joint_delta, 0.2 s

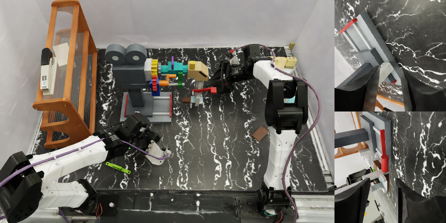R joints 2 129 98 -38 -59 23, 445 -136 97, 16 86 -48, -5 -48 -88, 37. L joints -45 69 37 -20 -2 82, 246 114 82, 46 -40 -80, -65 47 -60, 30. Camera -172 -4 921, 52 4 -85, 2 -100 -4

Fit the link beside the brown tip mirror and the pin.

R500500500500500500501 L482492543334486432499
